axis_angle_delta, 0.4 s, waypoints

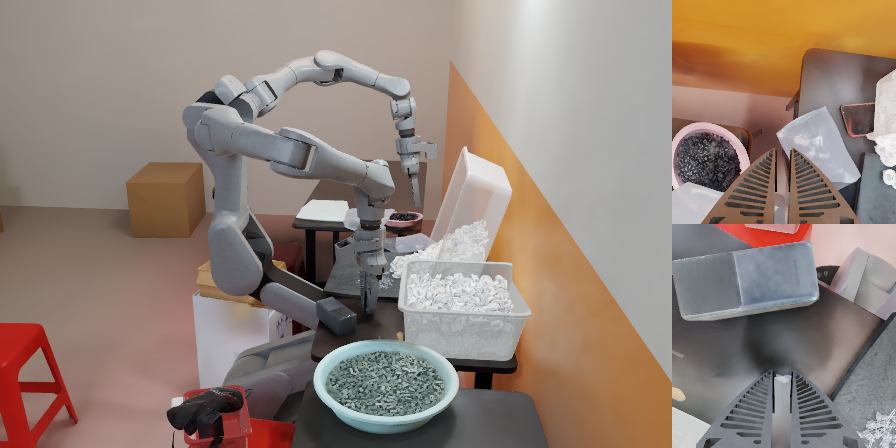R 418 -205 5, 0 0 -100, -46 89 0, 22. L 557 384 125, 17 -6 -98, 9 -99 8, 17. Camera 492 -1764 819, -10 93 -34, 99 10 0

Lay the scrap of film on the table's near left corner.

right position: 0.0 0.1 1.1; rotation: 0.99 -0.14 -0.08 0.2; gripper: 1.3
left position: 0.0 0.0 0.0; rotation: -0.62 -0.19 0.76 0.1; gripper: 1.8
